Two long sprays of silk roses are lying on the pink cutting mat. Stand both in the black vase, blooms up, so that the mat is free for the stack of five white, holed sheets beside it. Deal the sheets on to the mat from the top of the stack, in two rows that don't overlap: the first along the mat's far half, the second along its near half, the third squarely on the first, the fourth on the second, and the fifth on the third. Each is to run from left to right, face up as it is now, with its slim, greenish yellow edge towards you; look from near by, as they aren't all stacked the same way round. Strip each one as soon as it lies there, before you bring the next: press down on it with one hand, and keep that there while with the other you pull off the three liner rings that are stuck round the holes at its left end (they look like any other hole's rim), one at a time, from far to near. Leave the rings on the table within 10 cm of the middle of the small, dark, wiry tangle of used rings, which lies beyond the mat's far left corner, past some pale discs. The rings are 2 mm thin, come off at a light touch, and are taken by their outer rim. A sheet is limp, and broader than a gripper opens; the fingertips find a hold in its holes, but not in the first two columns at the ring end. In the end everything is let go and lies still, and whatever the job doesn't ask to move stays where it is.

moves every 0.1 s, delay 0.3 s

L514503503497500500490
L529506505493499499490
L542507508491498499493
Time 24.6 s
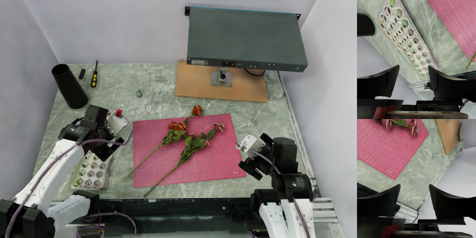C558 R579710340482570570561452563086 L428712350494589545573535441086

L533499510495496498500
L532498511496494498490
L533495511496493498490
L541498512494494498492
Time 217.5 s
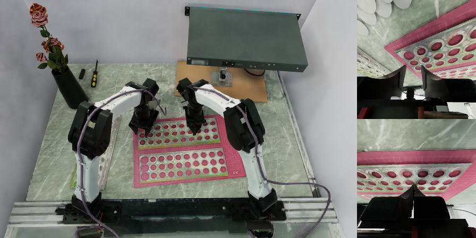C558 R521740376501600500600499509000 L465736375500600502595501467044

R502503498 L495510487493499503500
R502503498 L496511487493499503500
R502503498 L496510488493499503500
R501503498 L496508490494499503500
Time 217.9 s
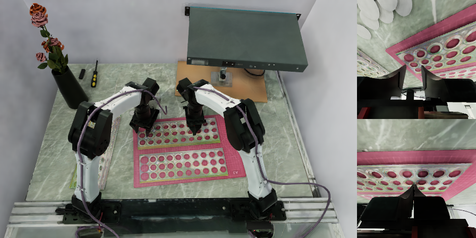C558 R521740376501600500600499509000 L466736377501600504595500467044

R501503498 L497505490494499502500
R502503498 L497505490494499502500
R501503498 L496505490495499502500
R502503498 L497505489495499502500
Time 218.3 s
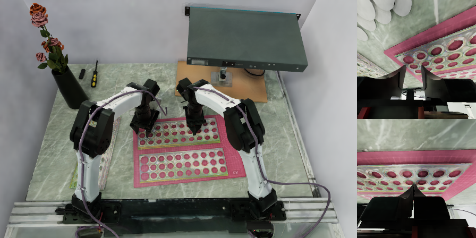C558 R521740376501600500600499509000 L465738377500600503595501467044

R501503498 L496505489495499502500
R501503498 L496505489495499502500
R502503498 L496505490495499502500
R502503498 L497505490495499502500
R501503498 L497504490496499502500
R502503498 L497504491496500502500
R502503498 L497504492496500502476
R502503498 L497504492496499502476
R501503498 L497505492497499502482
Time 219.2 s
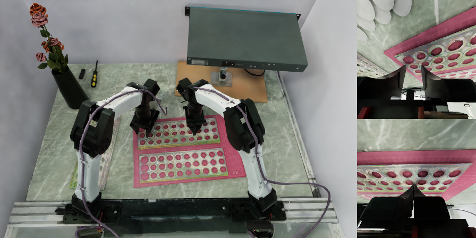C558 R521740376501600500600499509000 L465738377500600502595500467044

R502503498 L498505492497500502490
R502503498 L498504492497500502490
R502503498 L497504492497500502490
R502503498 L498497494497499502490
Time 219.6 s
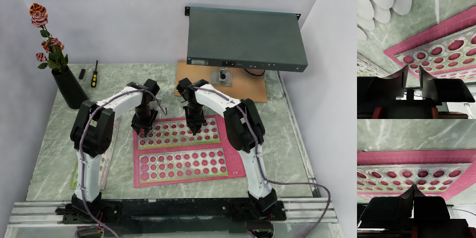C558 R521740376501600500600499509000 L465738376500600502595500467030

R502503498 L498489495497499502490
R501503498 L498482495497499502490
R501503498 L498475496
R502503498 L498470501500500501490
R502503498 L497467505502500500490
R502503498 L493471519506498499490
R502503498 L489473533511497498490
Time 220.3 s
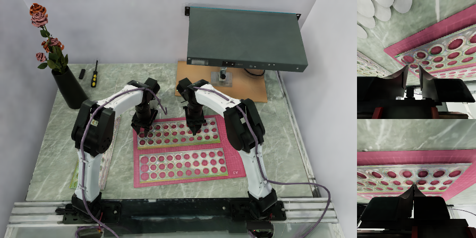C558 R521740376501600500600499509000 L465736376499600499595500468030

R502503498 L489478532511497498490
R502503498 L487483538512498498490
R502503498 L488487541513499498490
R502503498 L488487548516499498490
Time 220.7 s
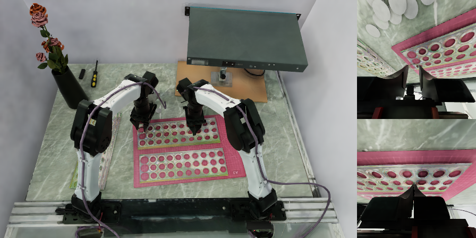C558 R521740376501600500600499509000 L464730380501600502596500471030

R502503498 L486486554518498498490
R502503498 L485484558520498498490
R502503498 L486483559520498498490
R502503498 L486483559521498498490
